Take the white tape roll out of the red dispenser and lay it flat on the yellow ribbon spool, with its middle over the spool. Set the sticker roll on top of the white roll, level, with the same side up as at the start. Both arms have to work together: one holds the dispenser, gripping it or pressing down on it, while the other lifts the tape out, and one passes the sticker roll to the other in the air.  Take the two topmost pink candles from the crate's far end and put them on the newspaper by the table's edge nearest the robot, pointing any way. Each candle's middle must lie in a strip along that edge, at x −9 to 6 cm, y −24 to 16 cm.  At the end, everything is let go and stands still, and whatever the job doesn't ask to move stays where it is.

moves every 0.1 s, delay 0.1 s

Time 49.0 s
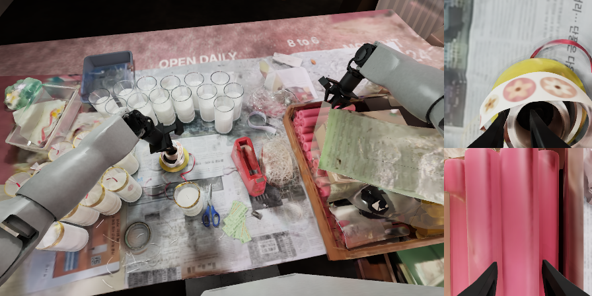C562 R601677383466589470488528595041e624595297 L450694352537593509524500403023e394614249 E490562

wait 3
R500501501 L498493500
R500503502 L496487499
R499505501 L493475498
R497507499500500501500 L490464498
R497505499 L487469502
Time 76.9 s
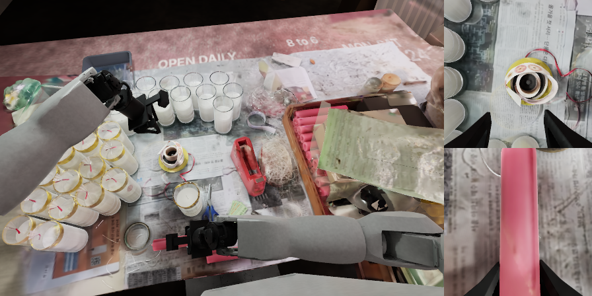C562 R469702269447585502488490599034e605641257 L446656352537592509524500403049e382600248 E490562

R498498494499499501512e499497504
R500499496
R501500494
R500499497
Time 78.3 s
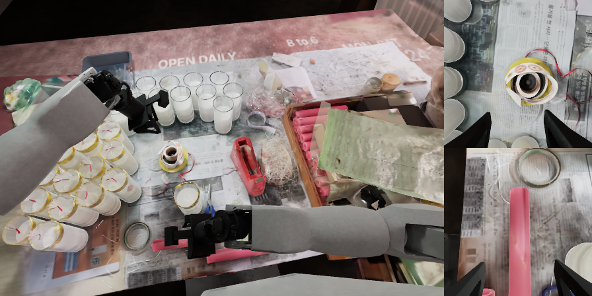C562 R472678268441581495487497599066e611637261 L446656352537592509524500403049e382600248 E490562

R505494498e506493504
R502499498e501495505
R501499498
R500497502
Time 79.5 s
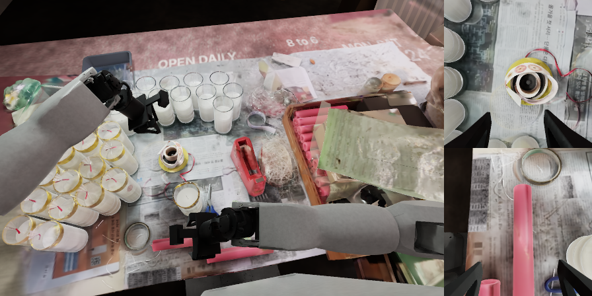C562 R474676267441580493488499599070e614635262 L446656352537592509524500403049e382600248 E490562

hold
hold
hold
hold
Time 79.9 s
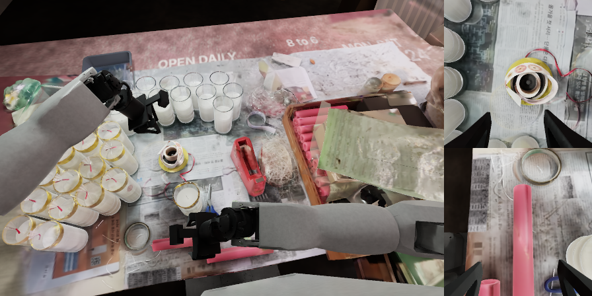C562 R474676267441580493488499599070e614635262 L446656352537592509524500403049e382600248 E490562

hold
hold
hold
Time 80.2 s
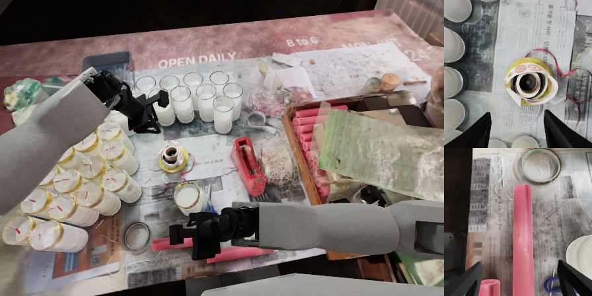C562 R474676267441580493488499599070e614635262 L446656352537592509524500403049e382600248 E490562

hold
hold
hold
hold
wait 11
done
